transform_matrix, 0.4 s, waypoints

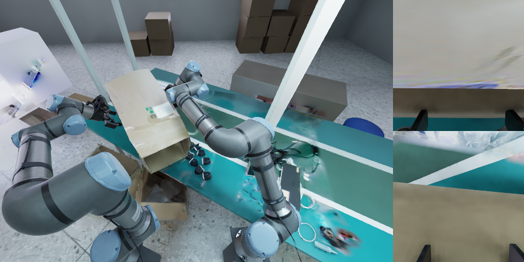R 756 104 311, 4 56 -82, -80 -47 -37, 88. L 602 374 332, 45 -45 -77, -84 -50 -20, 88. Camera -92 -45 989, 66 -3 -75, -5 -100 -1
right matrix: 0.594 -0.803 0.045 0.756 -0.678 -0.471 0.564 0.104 -0.432 -0.366 -0.824 0.311; gripper: 0.088
left matrix: 0.301 -0.842 0.449 0.602 -0.740 -0.503 -0.447 0.374 0.602 -0.198 -0.774 0.332; gripper: 0.088

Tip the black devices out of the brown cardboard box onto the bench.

right matrix: 0.543 -0.839 0.037 0.754 -0.712 -0.437 0.550 0.118 -0.445 -0.325 -0.834 0.288
left matrix: 0.273 -0.878 0.393 0.623 -0.743 -0.452 -0.493 0.389 0.611 -0.157 -0.776 0.309
